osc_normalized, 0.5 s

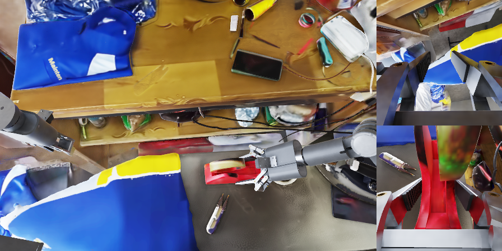R 436 -64 -81, 0 63 -78, 100 0 -1, 58. L 490 391 62, 0 1 -100, -25 -97 0, 41. Camera 311 96 685, 34 -3 -94, -5 -100 1

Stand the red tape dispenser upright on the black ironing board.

[0.007, 0.001, -0.051, 0.000, -0.002, 0.001, -1.00, 0.000, 0.000, 0.000, 0.000, 0.000, 0.000, -0.12]
